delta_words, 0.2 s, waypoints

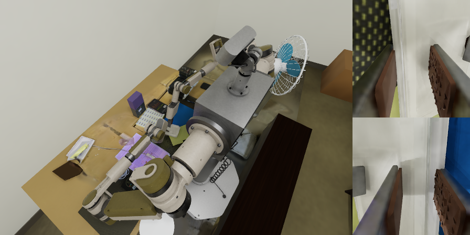R -49 919 602, -20 89 -42, 30 46 84, 22. L -70 919 529, 25 88 40, 28 -46 84, 24. Camera 951, 0 81 59, 100 0 0

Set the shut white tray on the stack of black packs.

R left 5 up 26 away 9 tipnear 1 close 1 L left 4 up 25 away 11 tipaway 1 close 3
